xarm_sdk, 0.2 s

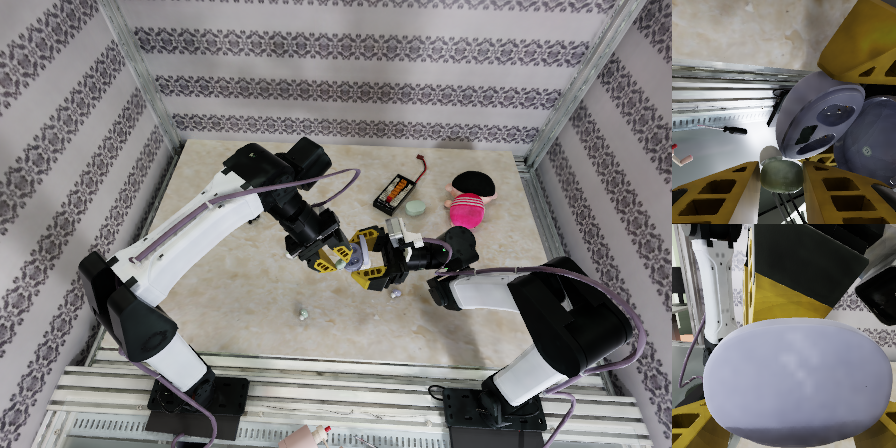R 213 -5 243, -16 98 10, 99 16 1, 58. L 192 25 270, -21 -58 -79, 42 -78 46, 20. Camera -122 17 837, 57 2 -82, 5 -100 1
right.set_servo_cartesian([213.1, -5.2, 243.5, 5.5, -84.2, -86.1])
right.set_gripper_position(526)
left.set_servo_cartesian([191.9, 25.0, 269.8, 149.8, 24.1, 14.8])
left.set_gripper_position(181)

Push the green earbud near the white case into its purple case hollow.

right.set_servo_cartesian([210.7, -3.1, 244.2, 5.8, -84.2, -85.8])
right.set_gripper_position(466)
left.set_servo_cartesian([197.9, 15.3, 283.6, 144.8, 21.6, 12.3])
left.set_gripper_position(155)
